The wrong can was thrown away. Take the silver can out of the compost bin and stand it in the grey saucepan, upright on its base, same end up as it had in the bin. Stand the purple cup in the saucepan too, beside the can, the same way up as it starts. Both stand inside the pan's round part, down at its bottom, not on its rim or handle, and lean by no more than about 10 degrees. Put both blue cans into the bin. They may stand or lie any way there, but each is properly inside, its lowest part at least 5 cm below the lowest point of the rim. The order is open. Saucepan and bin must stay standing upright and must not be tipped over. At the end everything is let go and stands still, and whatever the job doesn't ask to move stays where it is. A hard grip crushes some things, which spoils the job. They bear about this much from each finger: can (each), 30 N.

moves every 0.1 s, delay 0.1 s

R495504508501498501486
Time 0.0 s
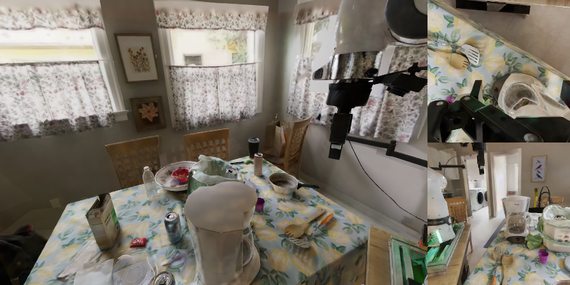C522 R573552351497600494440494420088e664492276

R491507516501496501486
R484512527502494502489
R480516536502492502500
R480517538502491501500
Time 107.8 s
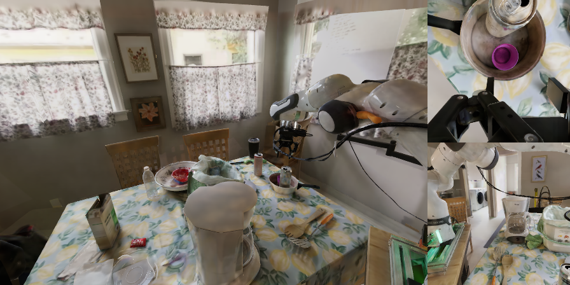C522 R595623490487598485403491520063e605529383

done
